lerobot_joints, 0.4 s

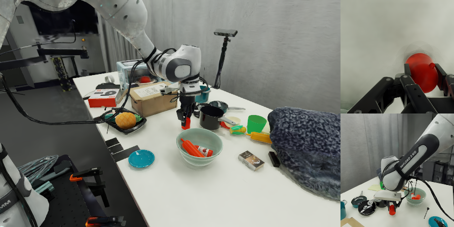R joints 24 36 -17 -104 13 138 71, 636 97 39, -2 -1 -100, 94 35 -2, 38. Camera 212 -412 470, 47 72 -50, 84 -55 0
{"j1.pos": 24.0, "j2.pos": 36.4, "j3.pos": -16.5, "j4.pos": -104.2, "j5.pos": 12.6, "j6.pos": 137.8, "j7.pos": 70.5, "grip.pos": 44}

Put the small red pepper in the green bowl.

{"j1.pos": 28.0, "j2.pos": 25.3, "j3.pos": -22.8, "j4.pos": -107.3, "j5.pos": 11.5, "j6.pos": 130.5, "j7.pos": 86.6, "grip.pos": 1}
